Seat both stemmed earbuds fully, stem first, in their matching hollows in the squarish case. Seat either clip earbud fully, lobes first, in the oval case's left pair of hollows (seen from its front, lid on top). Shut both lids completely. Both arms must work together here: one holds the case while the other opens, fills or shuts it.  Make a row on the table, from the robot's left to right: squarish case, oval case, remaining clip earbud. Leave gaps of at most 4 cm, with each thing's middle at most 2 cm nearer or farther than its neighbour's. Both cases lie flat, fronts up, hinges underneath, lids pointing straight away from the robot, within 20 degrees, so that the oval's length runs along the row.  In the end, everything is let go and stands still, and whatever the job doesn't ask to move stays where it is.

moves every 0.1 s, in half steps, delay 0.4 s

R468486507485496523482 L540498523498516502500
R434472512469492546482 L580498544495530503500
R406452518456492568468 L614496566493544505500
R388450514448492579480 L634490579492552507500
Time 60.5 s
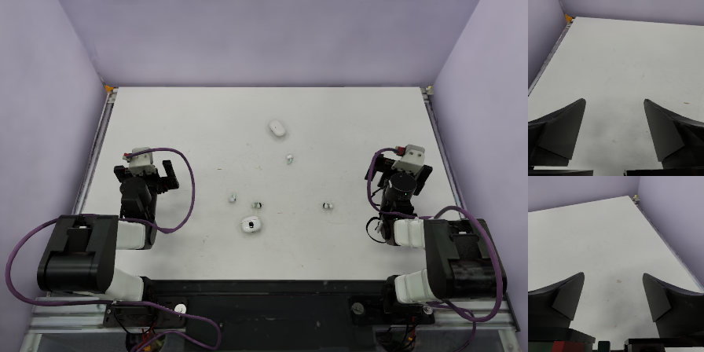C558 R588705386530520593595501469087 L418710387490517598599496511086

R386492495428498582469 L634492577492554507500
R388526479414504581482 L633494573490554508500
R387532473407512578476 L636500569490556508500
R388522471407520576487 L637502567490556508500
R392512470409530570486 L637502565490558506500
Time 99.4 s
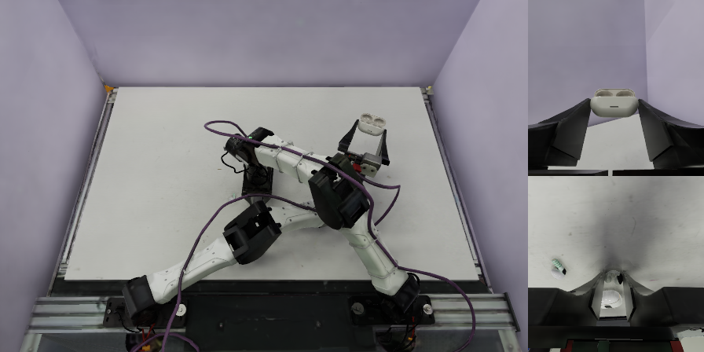C558 R491734370501600503600499491027 L565676395533435568592507462068

R496460501
R498434502
R503418497
R525404506505500497490
R546394514513502497490
R571386532525502499490
R587366552538504502504
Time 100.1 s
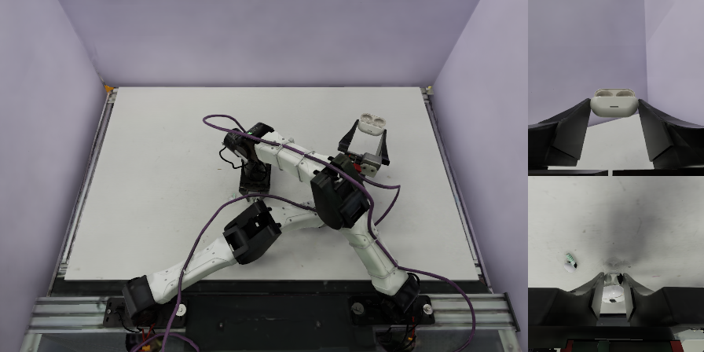C558 R489729372498600506600503491027 L565676395533435568592507462068

R575390549534504502500
R575396560539506500490
R572410565541506499490
R587412571542508497490
R599394579548510498504
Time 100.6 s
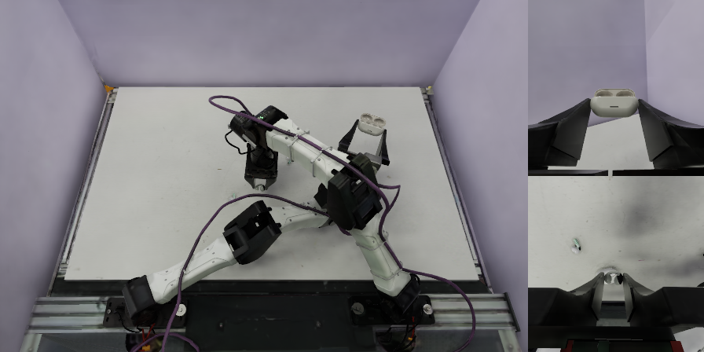C558 R495711375495599514599506491027 L565676395533435568592507462068

R608380585554512498500
R608380584556512498490
R610388576554514496490
R613396572553514493490
R620400568553518491504
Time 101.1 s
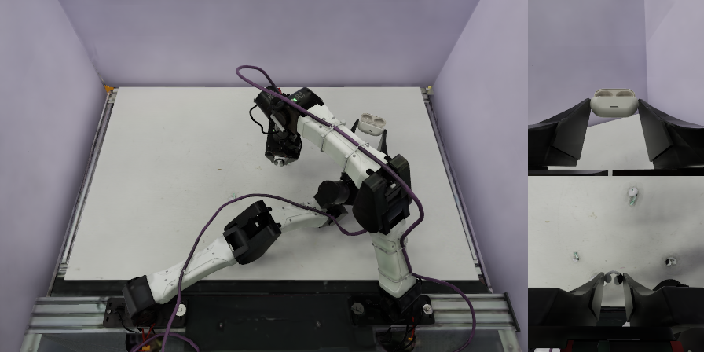C558 R509695386494594534599510489027 L565676395533435568592507462068

R624400560553518491500
R618410549551518491490
R608416538549516492490
R599424532545516492490
R596434521543516491504
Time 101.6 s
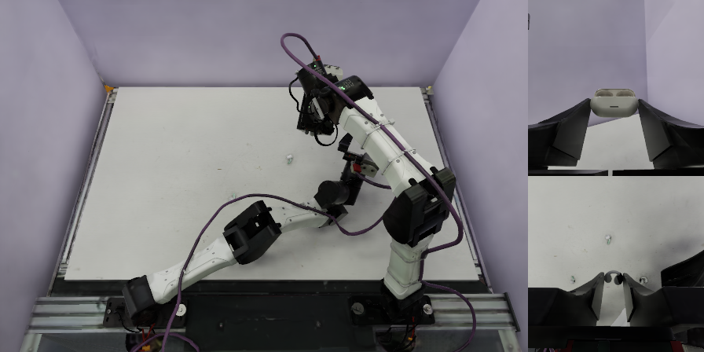C558 R529677397499582558598513484027 L565676395533435568592507462068

R595440515543518491500
R589446507539516492490
R572446510536514494490
R559456511532512495490
R551474509528512494504
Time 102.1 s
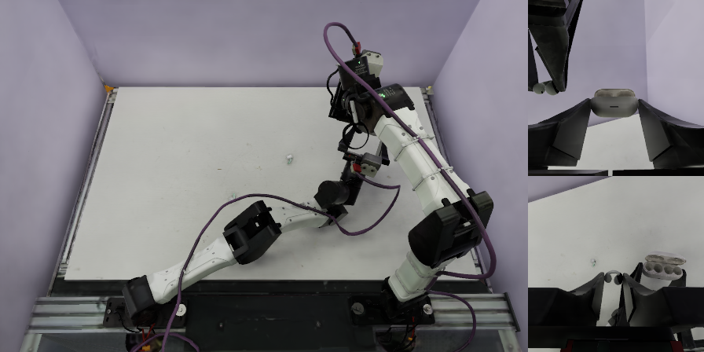C558 R548667400507568573597513478027 L565676395533435568592507462068

R546486506524512495500
R537482508521510497490
R526480510521508498490
R518482512519508498490
R514492509515506499504
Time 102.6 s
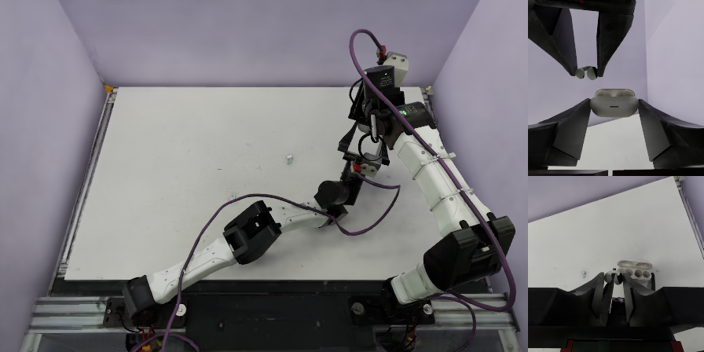C558 R559664399513558580596513475027 L565676395533435568592507462068

R512496509513508499500
R511496507513506499490
R511496507513506499490
R511488507515506499490
R511480507515506499504
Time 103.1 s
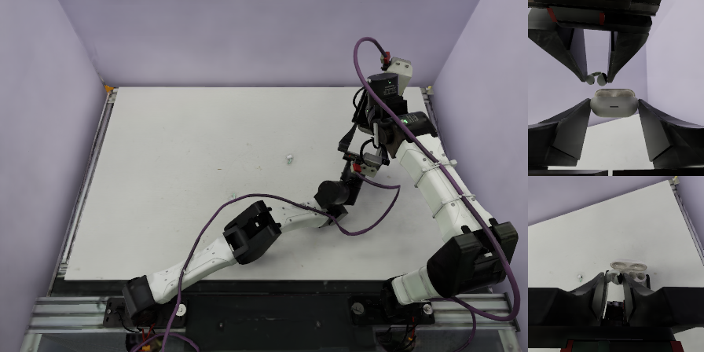C558 R561666399514555582596514474027 L565676395533435568592507462068

R511476507515506499500
R511474507513506499490
R511478505513506499490
R511478505513506499490
R509482504511506498504
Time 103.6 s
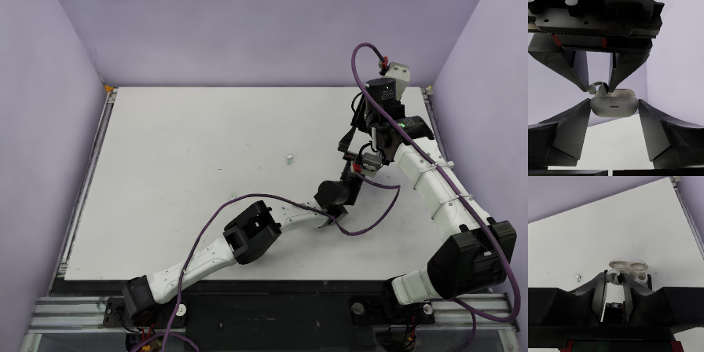C558 R561669399514555582596514474027 L565676395533435568592507462068

R507486504508504500500
R503494503504502499490
hold
hold
R498502500498500500504
